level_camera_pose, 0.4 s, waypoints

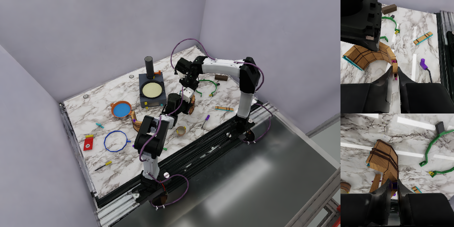R 124 829 680, -13 96 23, 69 -8 72, 12. L 122 826 591, 69 25 68, 71 -8 -70, 10. Camera 940, 0 85 53, 100 0 0
R531707420487596523569492572012 L531706398569525568571492430010

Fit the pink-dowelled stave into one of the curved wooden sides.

R531707420487596523569492572000 L530706398569525568571493430000
